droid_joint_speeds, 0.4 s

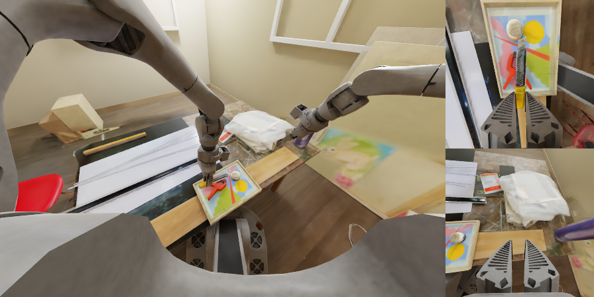R joints 45 -75 -128 -111 94 -50 -12, 425 -326 231, 43 9 -90, 47 -87 14, 35. L joints -46 5 146 -103 -128 44 6, 223 109 122, -8 12 -99, -89 -47 2, 24. Base. Head 0 45. Camera -113 26 708, 70 0 -71, 1 -100 0

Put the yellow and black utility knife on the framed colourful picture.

[0.00, 0.00, 0.00, 0.00, 0.00, 0.00, 0.00, 0.70, 0.20, -0.52, -0.03, 0.13, -0.69, -0.26, 0.45, 1.00, 0.000, 0.000, 0.000, 0.00, 0.00]
